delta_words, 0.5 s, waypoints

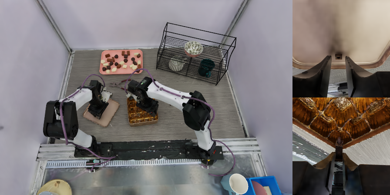R 30 844 325, 6 100 -6, 58 2 81, 14. L -305 920 343, 0 100 0, 89 0 -46, 27. Camera 939, -1 89 45, 100 1 0

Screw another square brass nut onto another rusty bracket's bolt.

R right 3 down 28 near 1 tipnear 3 tipright 4 close 14 L right 1 down 2 away 2 tipaway 0 open 1
